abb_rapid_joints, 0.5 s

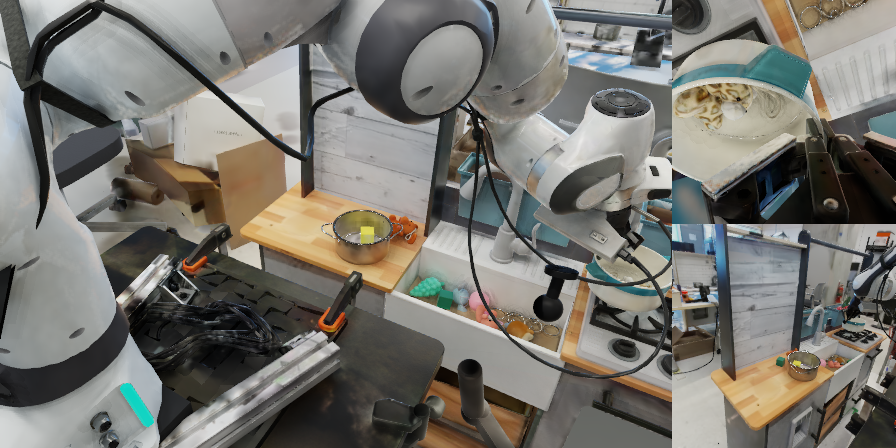R joints -38 68 7 -71 -1 162 -13, 697 -433 109, 36 -15 -92, 39 92 1, 6. Camera -134 -390 663, 69 43 -58, 52 -85 -1
MoveAbsJ [-37.8,68.4,7.0,-70.5,-0.6,161.9,-12.9], vmax, fine, tool0;
g_MoveTo 5.6;

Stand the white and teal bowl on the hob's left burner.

MoveAbsJ [-38.2,80.7,7.8,-50.6,-1.0,154.2,-16.4], vmax, fine, tool0;
g_MoveTo 0.2;
